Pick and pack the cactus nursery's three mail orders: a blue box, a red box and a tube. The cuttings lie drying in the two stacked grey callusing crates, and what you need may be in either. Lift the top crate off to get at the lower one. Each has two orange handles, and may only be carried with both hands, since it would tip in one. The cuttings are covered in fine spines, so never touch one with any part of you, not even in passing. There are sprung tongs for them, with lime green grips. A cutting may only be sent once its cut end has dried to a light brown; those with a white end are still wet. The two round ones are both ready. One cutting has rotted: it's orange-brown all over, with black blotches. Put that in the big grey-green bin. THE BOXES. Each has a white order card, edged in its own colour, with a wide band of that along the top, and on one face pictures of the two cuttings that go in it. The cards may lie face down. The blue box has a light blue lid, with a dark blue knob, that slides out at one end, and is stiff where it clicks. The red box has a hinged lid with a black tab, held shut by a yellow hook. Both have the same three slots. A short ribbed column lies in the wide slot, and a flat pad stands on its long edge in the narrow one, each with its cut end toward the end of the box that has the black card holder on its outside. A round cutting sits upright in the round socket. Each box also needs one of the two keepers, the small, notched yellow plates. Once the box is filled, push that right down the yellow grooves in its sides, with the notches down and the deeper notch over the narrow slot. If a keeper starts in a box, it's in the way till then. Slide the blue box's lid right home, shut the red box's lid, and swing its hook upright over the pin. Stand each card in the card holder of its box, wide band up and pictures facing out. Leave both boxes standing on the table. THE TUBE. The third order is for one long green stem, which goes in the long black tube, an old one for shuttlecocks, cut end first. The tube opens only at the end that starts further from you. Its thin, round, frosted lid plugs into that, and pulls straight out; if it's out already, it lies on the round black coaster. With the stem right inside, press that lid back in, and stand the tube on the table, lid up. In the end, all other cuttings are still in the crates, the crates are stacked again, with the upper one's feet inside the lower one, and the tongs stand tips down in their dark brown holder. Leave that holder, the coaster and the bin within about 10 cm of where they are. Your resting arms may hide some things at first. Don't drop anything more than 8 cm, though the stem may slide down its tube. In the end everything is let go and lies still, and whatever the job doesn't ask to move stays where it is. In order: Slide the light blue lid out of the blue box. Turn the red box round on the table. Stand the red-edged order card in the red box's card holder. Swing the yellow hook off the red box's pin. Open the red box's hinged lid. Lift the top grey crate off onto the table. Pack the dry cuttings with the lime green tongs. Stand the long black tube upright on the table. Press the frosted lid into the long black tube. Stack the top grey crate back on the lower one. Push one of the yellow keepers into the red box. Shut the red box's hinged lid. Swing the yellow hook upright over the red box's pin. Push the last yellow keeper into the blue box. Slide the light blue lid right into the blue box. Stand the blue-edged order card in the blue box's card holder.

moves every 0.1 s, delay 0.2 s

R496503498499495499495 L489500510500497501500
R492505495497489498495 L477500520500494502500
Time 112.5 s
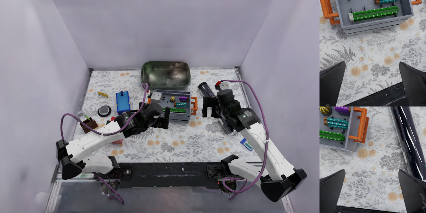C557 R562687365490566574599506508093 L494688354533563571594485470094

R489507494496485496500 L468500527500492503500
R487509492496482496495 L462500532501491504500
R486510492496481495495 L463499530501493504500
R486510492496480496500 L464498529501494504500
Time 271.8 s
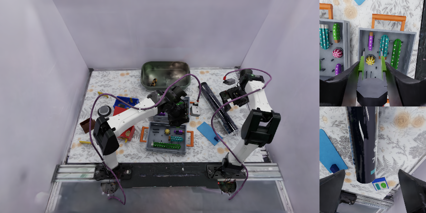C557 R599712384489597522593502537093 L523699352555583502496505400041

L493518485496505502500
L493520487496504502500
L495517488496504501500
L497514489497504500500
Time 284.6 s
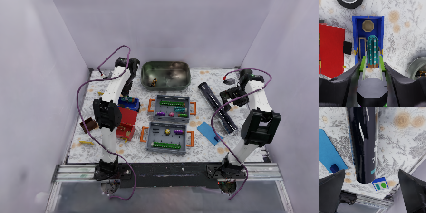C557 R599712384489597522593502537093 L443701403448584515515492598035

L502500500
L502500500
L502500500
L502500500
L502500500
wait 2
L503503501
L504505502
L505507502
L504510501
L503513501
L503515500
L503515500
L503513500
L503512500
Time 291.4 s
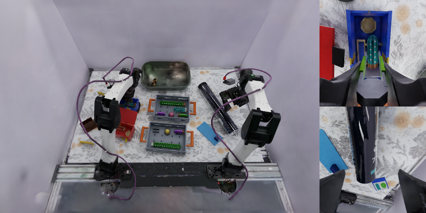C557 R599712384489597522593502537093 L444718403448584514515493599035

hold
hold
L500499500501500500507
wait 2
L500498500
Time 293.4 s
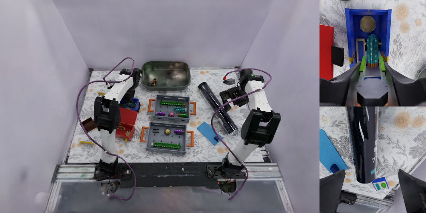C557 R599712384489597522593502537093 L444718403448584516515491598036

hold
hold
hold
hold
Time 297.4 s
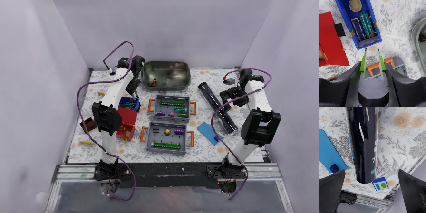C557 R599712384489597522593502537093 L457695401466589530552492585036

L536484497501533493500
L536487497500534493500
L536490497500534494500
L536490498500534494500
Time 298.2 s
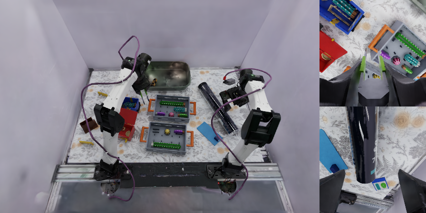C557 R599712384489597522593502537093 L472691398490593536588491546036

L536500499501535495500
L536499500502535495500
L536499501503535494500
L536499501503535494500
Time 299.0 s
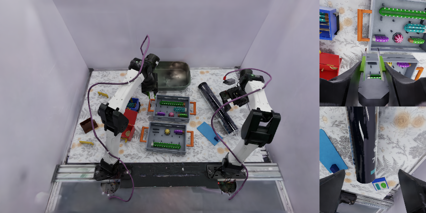C557 R599712384489597522593502537093 L486692395511594533599490493036

L537496500506535493500
L537496499507535492500
L538495499507535492500
L537495498508535491500
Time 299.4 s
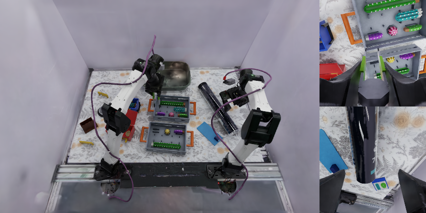C557 R599712384489597522593502537093 L493692394522593530594489467036

L538495499508535491500
L538495498509535491500
L538495498509535490500
L539494497509534490500
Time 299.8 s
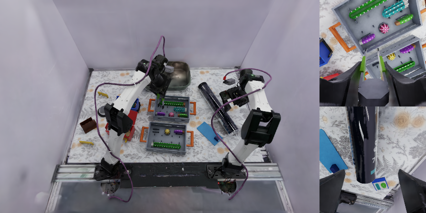C557 R599712384489597522593502537093 L500692392532591526581488442036

L539493497510534489500
L540492497511534488500
L540494496511535488500
L541496496511535488500
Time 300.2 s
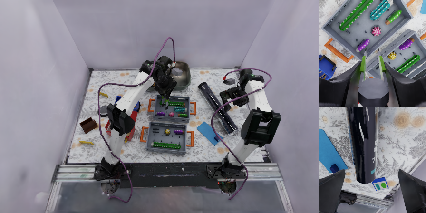C557 R599712384489597522593502537093 L507692391541588521562490423036

L541499495510535488500
L542503495510535488500
L543505494510535487500
L543506493510535487500
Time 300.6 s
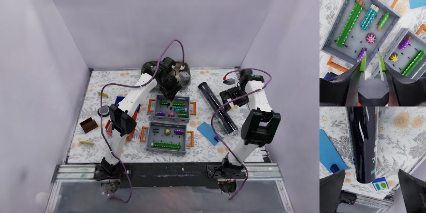C557 R599712384489597522593502537093 L514693389550585515539493408036

L543509491510535487500
L541516490508533488500
L538520491506530489500
L533519493505525489500
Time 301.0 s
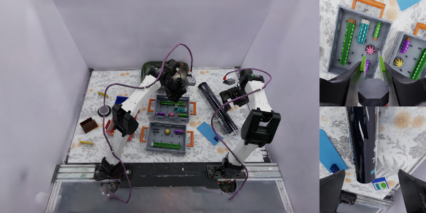C557 R599712384489597522593502537093 L522694387558581507513499401036

L527517496503519490500
L522515497501514492500
L520510498500510492500
L519510498499508493500
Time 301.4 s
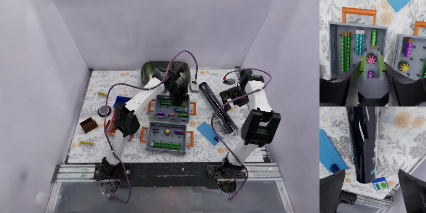C557 R599712384489597522593502537093 L527700386559580501499502400036

L518510498499508493500
L516511497498508493500
L516512496498507494500
L515511496498507494500
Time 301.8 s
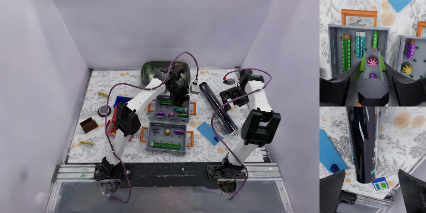C557 R599712384489597522593502537093 L528703387559580500497502400036

L515508495498507494500
L514506495498507493500
L514504495498507493500
L514503495499507493500
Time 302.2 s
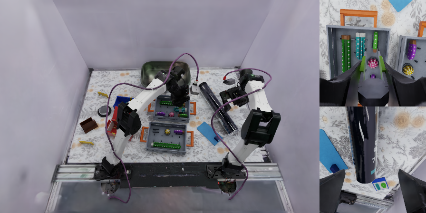C557 R599712384489597522593502537093 L528705387559581499497501400036

L514502495499506493500
L512502495499506494500
L510500495499504495500
L507497497499503496500
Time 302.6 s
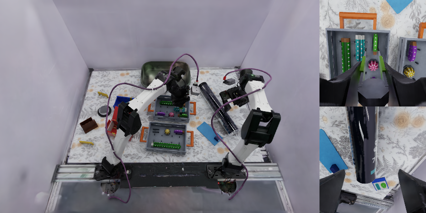C557 R599712384489597522593502537093 L530706386561579497494501400036

L503498498
hold
hold
L498500501
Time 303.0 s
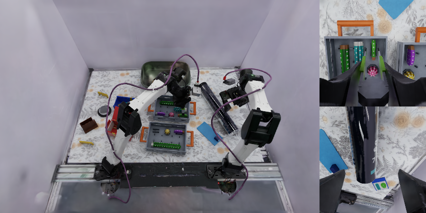C557 R599712384489597522593502537093 L532706385564576494490500400036

L498500501
L498500501
L498500501
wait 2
L499503500
L499506500
L499507500
L498509500
L499509501500499501500
L500505502
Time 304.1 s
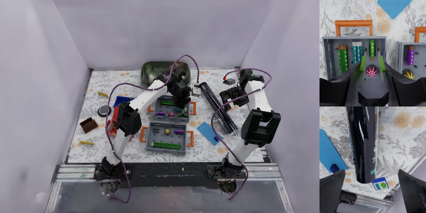C557 R599712384489597522593502537093 L532708385563577493490499400036

L501504502
L501506503
L500506502
L500505502501499500500
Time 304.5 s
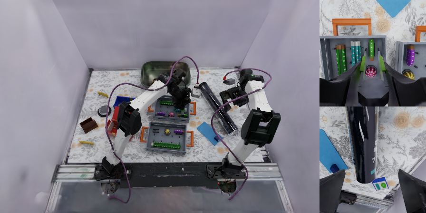C557 R599712384489597522593502537093 L532710385563578492490498400036

L500503503
L500502503
L500502502
hold
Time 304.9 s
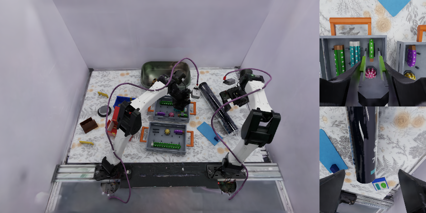C557 R599712384489597522593502537093 L532712385562578492490497400036

L500498502
L500498502
L499498502
L500498501
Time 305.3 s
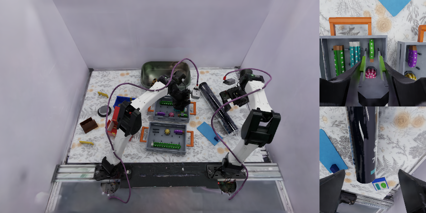C557 R599712384489597522593502537093 L532713385562578492490498400036

L499497501
L499495501
L499494501
L499493501
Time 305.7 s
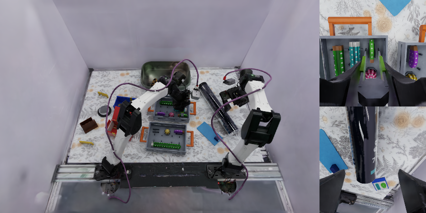C557 R599712384489597522593502537093 L532714385562578492490497400036

L500493501
L500493500
L500493500
L500493500
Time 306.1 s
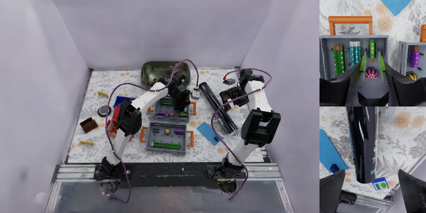C557 R599712384489597522593502537093 L532714385562578493491498400036

L500494500
L500496500
hold
hold
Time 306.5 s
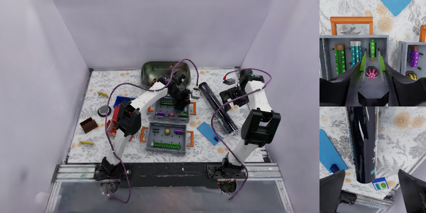C557 R599712384489597522593502537093 L532712385563578494491499400036

hold
L500500500499500500490
hold
L500500500499500500487
L501500499499500500491
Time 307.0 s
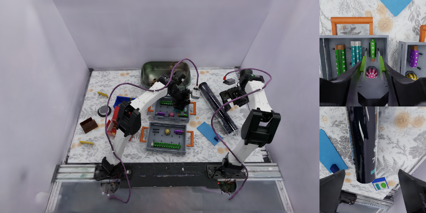C557 R599712384489597522593502537093 L531712385563578493491499400031

L501501499499500500491
L501502499499501500492
L500492500
L501481500
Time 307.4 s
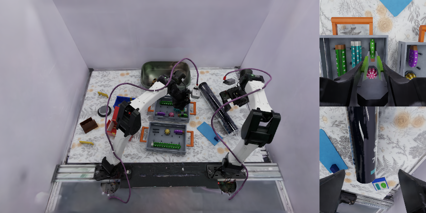C557 R599712384489597522593502537093 L531712385563578494491499400030

L500469499501501499490
L498469496501501499490
L490477494497495502490
L484480494495490504490
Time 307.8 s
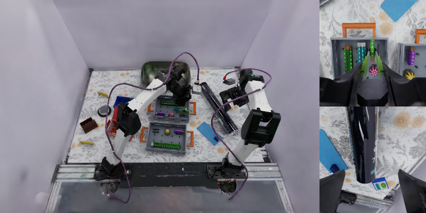C557 R599712384489597522593502537093 L532698386567574498491505401030

L479484497493482505490
L475486500493477506490
L471488503493472505490
L468485505493470505490
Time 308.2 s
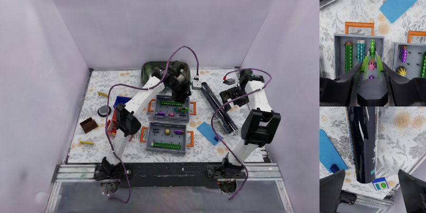C557 R599712384489597522593502537093 L529692384565576501501500400030

L466488507493469504490
L469490511493468504490
L469499510491469505490
L470502510491469506490
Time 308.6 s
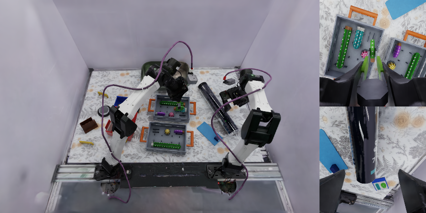C557 R599712384489597522593502537093 L521685384561578513527495404030

L469506508490469507490
L468506506490469507490
L468505506490469507490
L467505505491469506490
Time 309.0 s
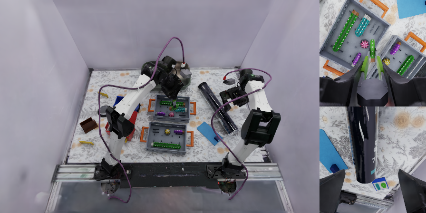C557 R599712384489597522593502537093 L514685386553582521552489415030

L467505506491468506490
L467504506492468506490
L467504506493468506490
L467504505493468506490
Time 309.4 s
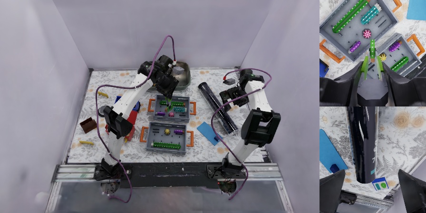C557 R599712384489597522593502537093 L507685387543586527573484434030

L467504505494468506490
L466504505494468506490
L466505505495468505490
L465506505495467506490
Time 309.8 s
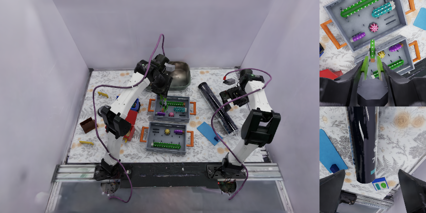C557 R599712384489597522593502537093 L500685388532589532589483457030

L465506505496467506490
L465505505497467506490
L465506505497467505490
L464506505498467505490
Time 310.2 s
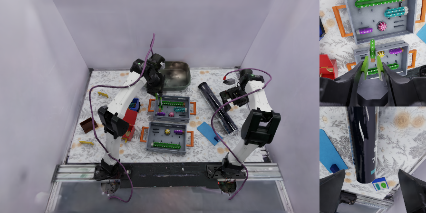C557 R599712384489597522593502537093 L493685388521591535597484484030

L464506505498467505490
L464506505499467506490
L464506505500467506490
L464507504500467507490
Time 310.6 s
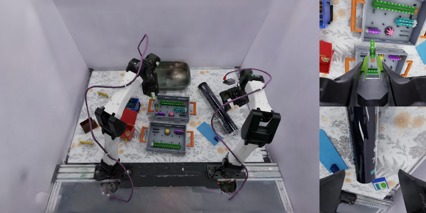C557 R599712384489597522593502537093 L485684389509592537598485513030

L463507504501467507490
L462506504502467507490
L461506504502467507490
L460505504503467507490
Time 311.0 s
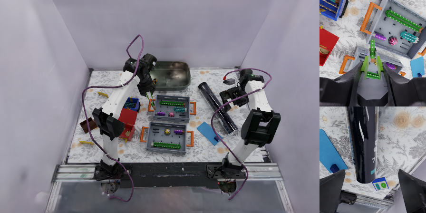C557 R599712384489597522593502537093 L479685389497592538591487540030

L460505504504467507490
L459506503504467508490
L459507503505467508490
L459507504506467508490
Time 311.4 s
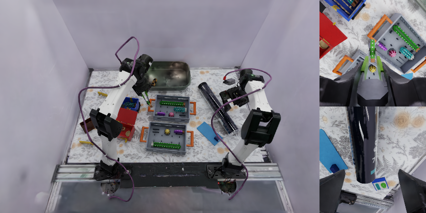C557 R599712384489597522593502537093 L471684390485591538576486563030

L458510504506467509490
L458511504507468510490
L458514503507468510490
L457516503507468511490
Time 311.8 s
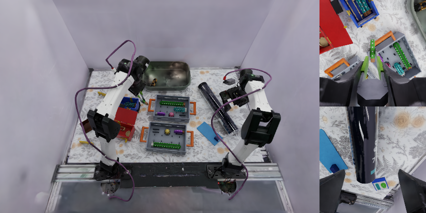C557 R599712384489597522593502537093 L464685391472589536556484582030

L457516504508469511490
L459515505509471511490
L464513505508476511490
L472512506505482511490
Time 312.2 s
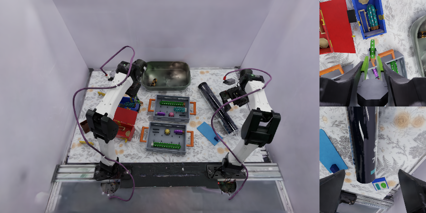C557 R599712384489597522593502537093 L456690391459586530532483593030

L477512507503488511490
L480514506500491511490
L481518506497493511490
L481521506495493512490
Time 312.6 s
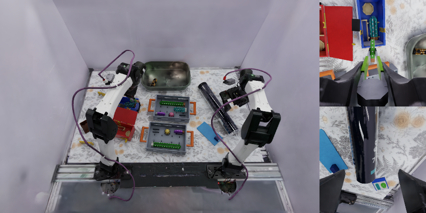C557 R599712384489597522593502537093 L453690392453583530520478595030

L481523506493494512490
L481523505493494512490
L483516504495495511490
L483510503496496510490
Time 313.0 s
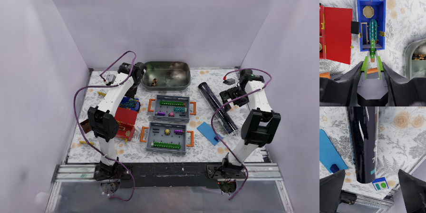C557 R599712384489597522593502537093 L452694393450583526516480597030

L484507502497498510490
L484507502497498509490
L484509501496498510490
L485509501496498509490
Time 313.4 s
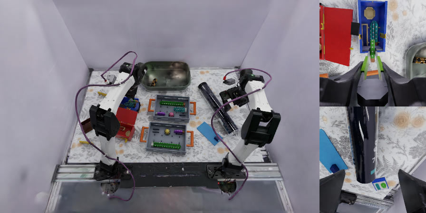C557 R599712384489597522593502537093 L452695394449583525515480597030

L486509501497499509490
L490506501498500506490
L494502499499500504490
L497502498
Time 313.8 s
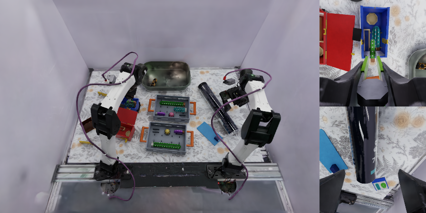C557 R599712384489597522593502537093 L449697395444580522514483598030

L499502498
L500503497
L501503498
L501503498
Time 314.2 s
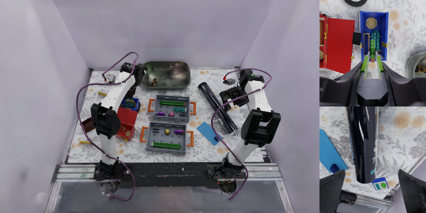C557 R599712384489597522593502537093 L448696395442578522515483597030

L501502499
L501502499
L501502499
hold
hold
